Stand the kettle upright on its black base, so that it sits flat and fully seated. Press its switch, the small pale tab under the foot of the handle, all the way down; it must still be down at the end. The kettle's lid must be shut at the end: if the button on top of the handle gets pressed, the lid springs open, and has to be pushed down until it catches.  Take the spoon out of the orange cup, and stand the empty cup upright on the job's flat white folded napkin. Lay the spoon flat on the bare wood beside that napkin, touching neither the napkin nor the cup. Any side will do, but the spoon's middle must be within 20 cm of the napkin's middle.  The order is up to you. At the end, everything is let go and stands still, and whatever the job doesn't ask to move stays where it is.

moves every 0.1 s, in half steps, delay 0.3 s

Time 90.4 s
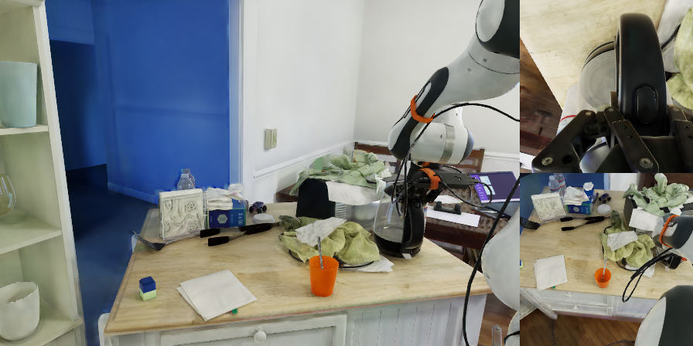C513 R616584497501594533400500502040e601469373

R497514491496502501519
R498514488494502501509
R500512490
R499508492
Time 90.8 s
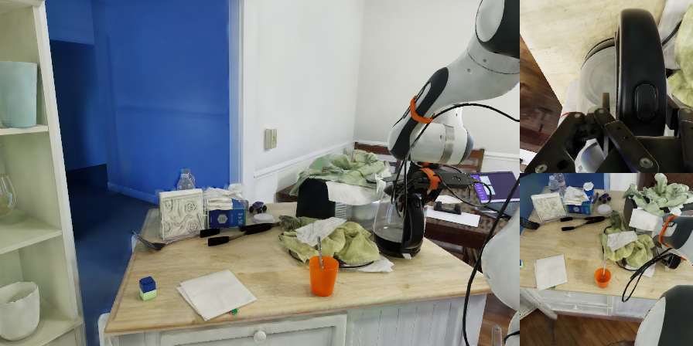C513 R615583498501594534400500502065e601469373

R501504494
R501500494
R499498494
R501498496
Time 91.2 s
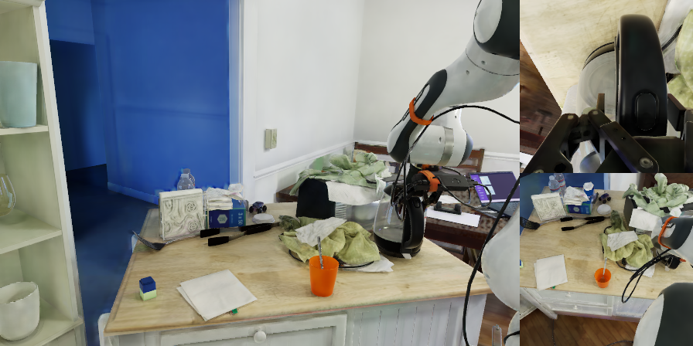C513 R615585497501594533400500503065e601470374

R500496498
R500458486
R500420476
R484396461
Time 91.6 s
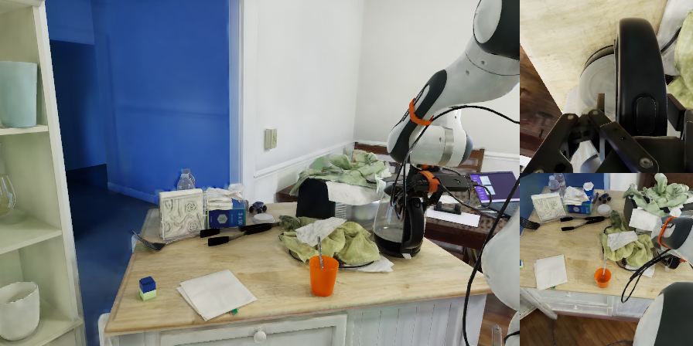C513 R615586496501595532400500503065e601469373

R471386451504498499500
R446412445506496499500
R426446440508496499500
R422476440506496499500
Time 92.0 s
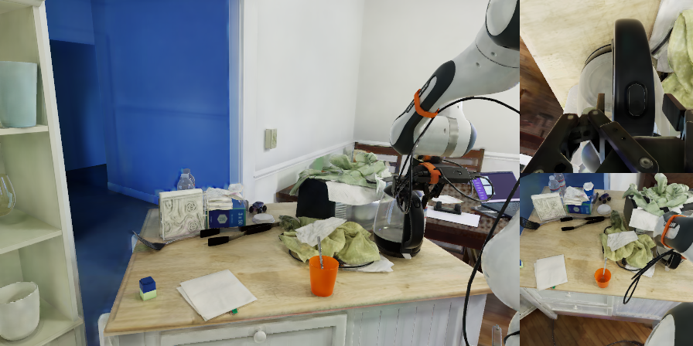C513 R614575494501595531400500504065e603468366

R418496441506496499500
R417500445508496499500
R413500448510496500500
R433498461510496500500
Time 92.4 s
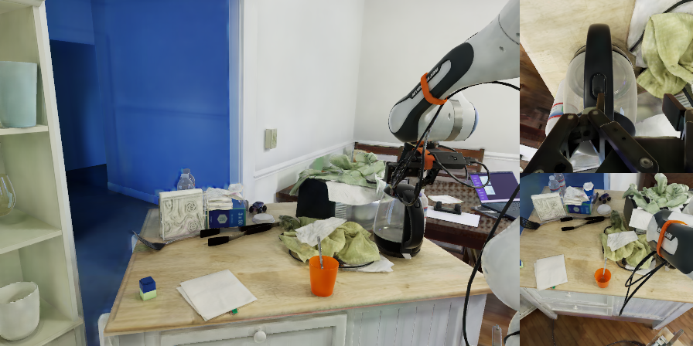C513 R604568488500594533400500503065e605466356

R433500463512496500500
R428502465512496500500
R417506461514494500500
R434504468512494500500
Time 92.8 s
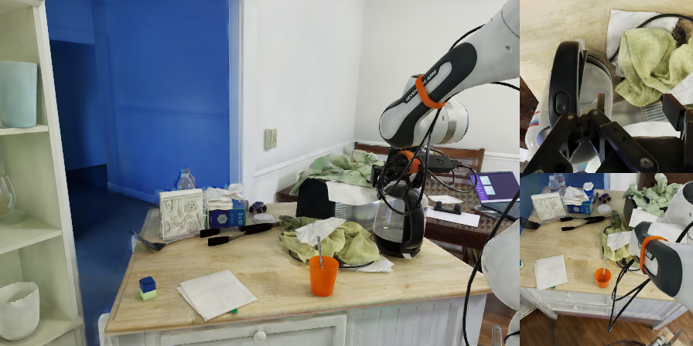C513 R592569481500594535400500502065e605466350

R430508465512496500500
R428512465512496500500
R417516461512496500500
R436512468512494502500
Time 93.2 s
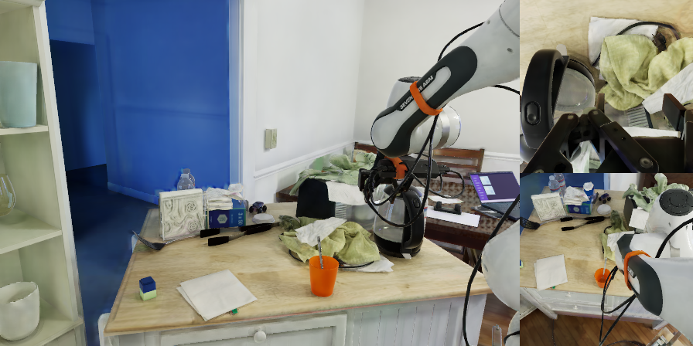C513 R582570477500593537400500501065e604466347

R436516468512494502491
R436520468512494502491
R423526464512496500493
R438520470512496500500
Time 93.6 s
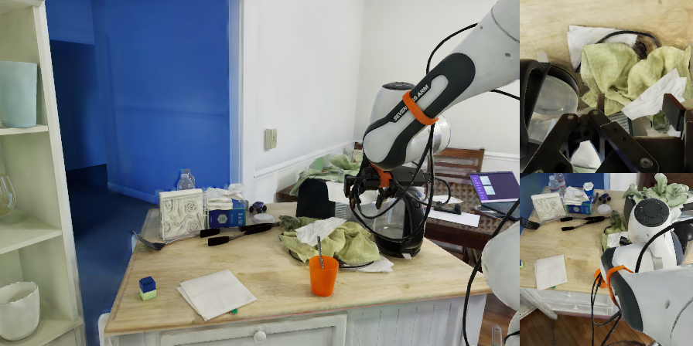C513 R571574472500592540400500500064e602466345

R437524472512496502495
R437528472512496502495
R432534471512494502495
R439532477510494502500
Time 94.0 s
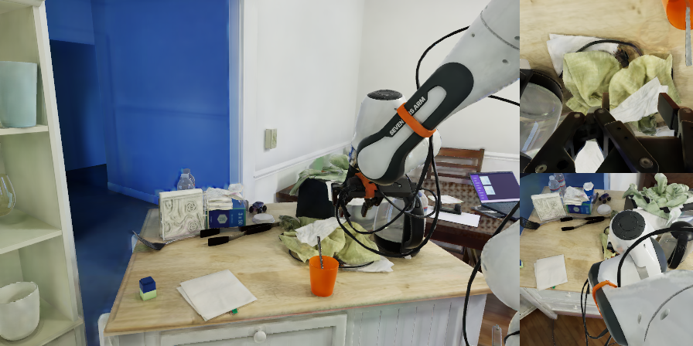C513 R562577467500591542400501499056e600466344

R442530479508494503494
R450526484506494503494
R451524487506496503500
R455522489506496503500
